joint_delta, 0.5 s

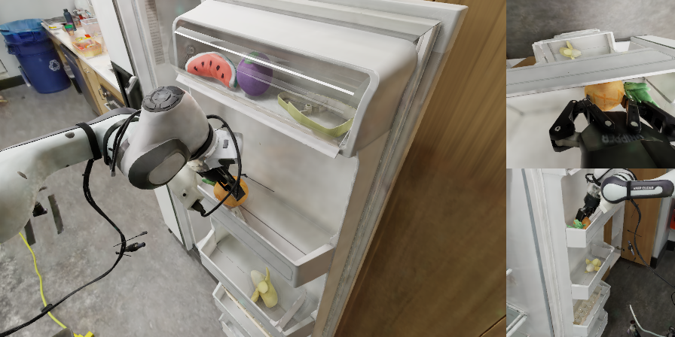R joints 0 12 3 -88 4 124 3, 726 42 380, 37 8 -92, 3 99 10, 66. Camera 438 -421 915, 47 60 -65, 77 -64 -3

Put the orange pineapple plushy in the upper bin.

R498512502517506490480522
